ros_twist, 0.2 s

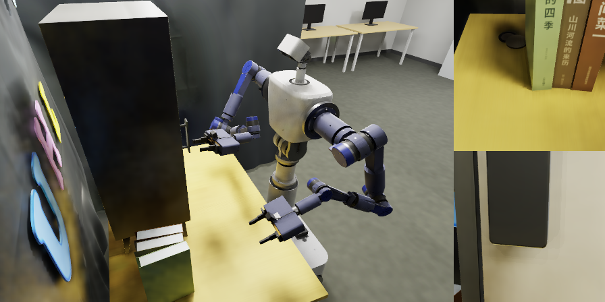R 493 91 460, 97 20 17, 20 -98 1, 59. L 379 428 272, 94 -1 -34, -1 -100 1, 82. Camera 707 1007 1071, -28 -78 -56, -94 34 0

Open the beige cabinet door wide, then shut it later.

right_twist: {linear: {x: 0.108, y: 0.029, z: 0.074}, angular: {x: 0.05, y: 0.04, z: 0.00}}
right_gripper: {position: 0.052}
left_twist: {linear: {x: 0.000, y: 0.000, z: 0.000}, angular: {x: 0.00, y: 0.00, z: 0.00}}
left_gripper: {position: 0.082}
